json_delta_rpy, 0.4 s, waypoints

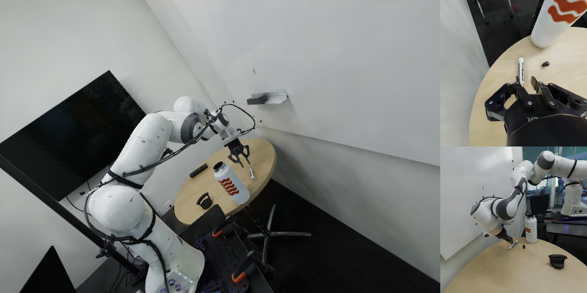R 458 435 66, -15 -41 -90, -94 35 0, 36. Camera 251 -608 654, 13 92 -36, 78 -32 -54

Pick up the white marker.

{"arm": {"position": {"x": -6.2, "y": -24.1, "z": -51.4}, "rotation": {"roll": 0.4, "pitch": -0.2, "yaw": 0.0}}}
